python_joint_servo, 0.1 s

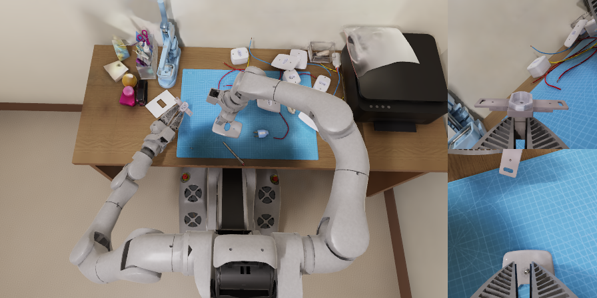R joints 12 -14 -110 -77 81 -55 20, 539 59 71, 8 26 -96, 95 -31 0, 15. L joints 102 50 11 -97 -6 -16 -3, 589 222 85, 88 -45 -16, -45 -68 -57, 12. Camera -15 55 1252, 34 -1 -94, 1 -100 2
right.servo_j([0.207, -0.245, -1.921, -1.352, 1.409, -0.968, 0.343])
right.gripper.move(0.015)
left.servo_j([1.775, 0.866, 0.200, -1.701, -0.106, -0.283, -0.047])
left.gripper.move(0.012)

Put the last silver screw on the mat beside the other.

right.servo_j([0.214, -0.211, -1.940, -1.302, 1.378, -0.967, 0.392])
right.gripper.move(0.016)
left.gripper.move(0.000)
